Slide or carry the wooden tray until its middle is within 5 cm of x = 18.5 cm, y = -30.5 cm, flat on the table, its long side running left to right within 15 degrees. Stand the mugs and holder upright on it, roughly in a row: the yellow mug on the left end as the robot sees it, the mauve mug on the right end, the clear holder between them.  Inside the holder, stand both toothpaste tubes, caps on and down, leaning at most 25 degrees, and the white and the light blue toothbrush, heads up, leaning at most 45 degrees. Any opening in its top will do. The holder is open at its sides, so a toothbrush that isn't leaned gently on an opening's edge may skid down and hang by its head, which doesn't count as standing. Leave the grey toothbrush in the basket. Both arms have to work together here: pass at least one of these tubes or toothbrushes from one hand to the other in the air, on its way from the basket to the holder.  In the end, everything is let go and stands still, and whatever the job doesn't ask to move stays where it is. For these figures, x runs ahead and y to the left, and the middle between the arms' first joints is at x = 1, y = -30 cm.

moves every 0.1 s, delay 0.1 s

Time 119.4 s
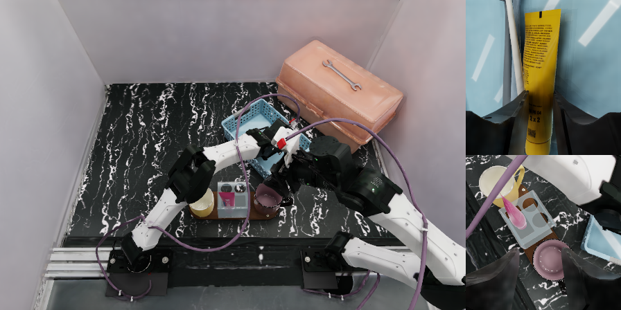C560 R518668327425549545552501585045 L526731390522578559553542426023

L500505498498501500477
L500505498
L500505498
L500505498
L500505498
L500505498
L500505498
L500505498
L500505498
L501499499
L503492500
L507481503500501498490
L511471507500502497490
L514456509503503494490
L517442510506504491490
L515439509508504491490
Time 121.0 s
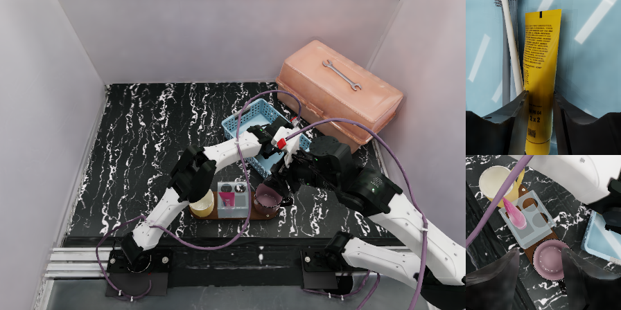C560 R518668327425549545552501585045 L528731390523580556551539423023

L513427510511504489490
L511430510511503489490
L510417511513503486490
L509418512513502486490
L508421512513501487490
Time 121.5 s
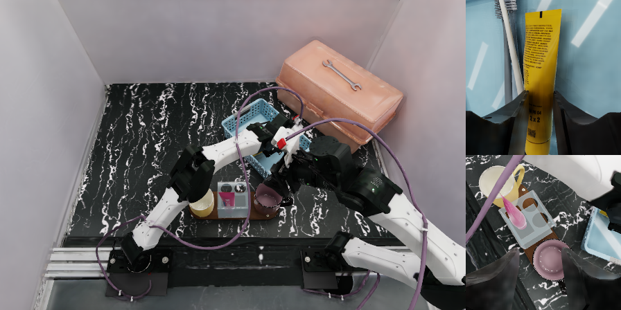C560 R518668327425549545552501585045 L530727390528579554548537421023

L509416511514502485490
L508427509513501488490
L507418508514503485490
L506423508514502486490
L505428508513502487490
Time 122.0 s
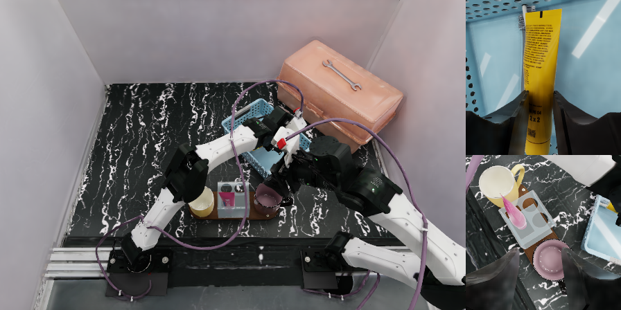C560 R518668327425549545552501585045 L530718392534575556549537421023

L506418509514503484490
L506426509513502486490
L505418507514503484490
L505422507514502485490
L505428506513502487490
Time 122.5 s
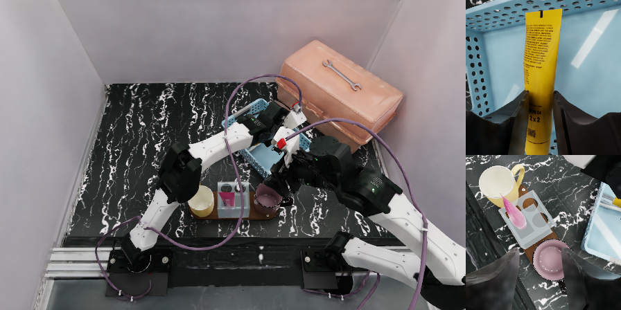C560 R518668327425549545552501585045 L531711392541571558548537421023

L496424502513506483490
L487422497513511479490
L487425497512509480490
L497420504514506481490
L512423509516504482490
